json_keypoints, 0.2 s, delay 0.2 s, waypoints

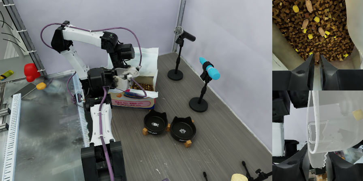R 84 117 315, 46 87 -19, 4 -23 -97, 27. L 170 204 153, 15 -18 -97, -73 -68 1, 7. Camera 8 -529 843, 24 65 -72, 94 -34 0
{"right": {"points": [28.5, 12.6, 337.4, 83.1, 122.0, 337.8, 84.8, 111.1, 291.9]}, "left": {"points": [152.1, 225.6, 269.2, 160.5, 194.6, 152.8, 180.2, 212.9, 152.4]}}

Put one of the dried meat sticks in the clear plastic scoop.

{"right": {"points": [28.3, 12.5, 336.6, 83.5, 118.9, 324.8, 84.5, 114.4, 305.3]}, "left": {"points": [151.0, 238.1, 365.7, 177.8, 181.4, 262.9, 193.6, 193.6, 262.3]}}
